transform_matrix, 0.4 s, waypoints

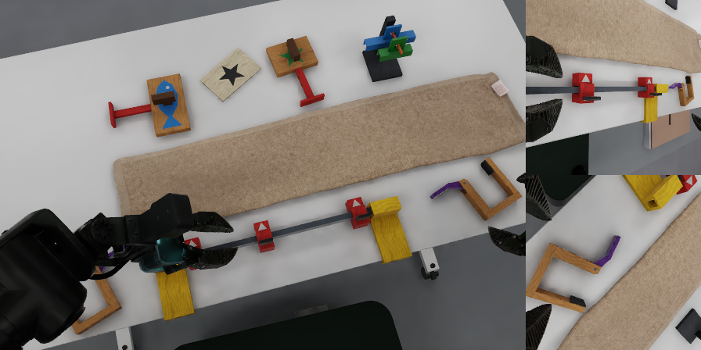R 311 -409 43, 46 18 -87, 67 -71 21, 95. L 349 66 61, 0 -71 -70, -100 -2 1, 29. Camera 170 50 856, 33 -8 -94, -23 -97 0
right matrix: 0.586 0.668 0.460 0.311 0.677 -0.715 0.176 -0.409 0.446 0.208 -0.870 0.043; gripper: 0.095
left matrix: 0.022 -1.000 0.004 0.349 -0.704 -0.018 -0.710 0.066 0.710 0.012 -0.704 0.061; gripper: 0.029

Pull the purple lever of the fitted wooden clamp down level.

right matrix: 0.662 0.365 0.654 0.287 0.271 -0.931 0.245 -0.447 0.699 0.015 -0.715 0.038
left matrix: 0.021 -1.000 0.003 0.349 -0.704 -0.017 -0.710 0.066 0.710 0.013 -0.704 0.061; gripper: 0.030
